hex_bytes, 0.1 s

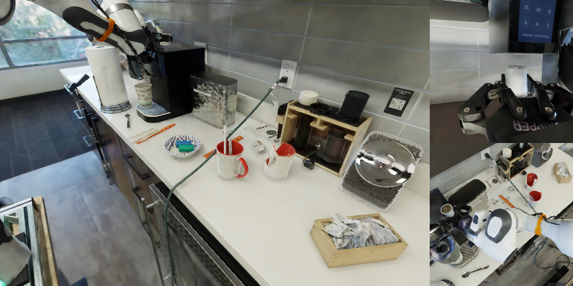R -214 133 1070, 58 16 80, -81 0 59, 44. Camera 515, 1 54 84, 100 -1 0

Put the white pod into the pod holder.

800800800800800800812
